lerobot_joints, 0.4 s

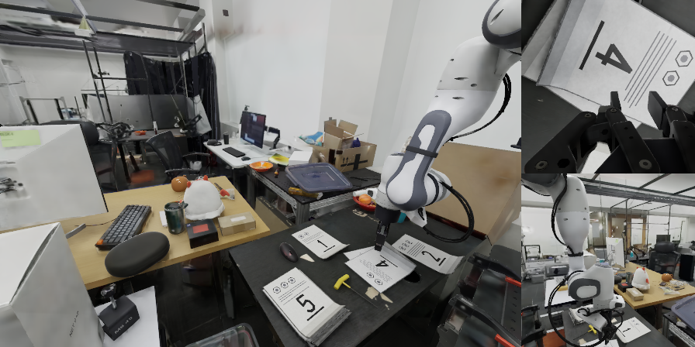R joints -23 43 2 -133 -6 177 -32, 442 -146 91, 0 3 -100, -26 96 3, 35. Camera 241 588 615, 72 -60 -36, -64 -77 0
{"j1.pos": -22.5, "j2.pos": 43.3, "j3.pos": 1.9, "j4.pos": -133.3, "j5.pos": -5.7, "j6.pos": 176.5, "j7.pos": -32.1, "grip.pos": 40}

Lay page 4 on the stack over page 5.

{"j1.pos": -38.7, "j2.pos": 43.1, "j3.pos": 5.4, "j4.pos": -132.6, "j5.pos": -0.3, "j6.pos": 174.2, "j7.pos": -25.1, "grip.pos": 40}
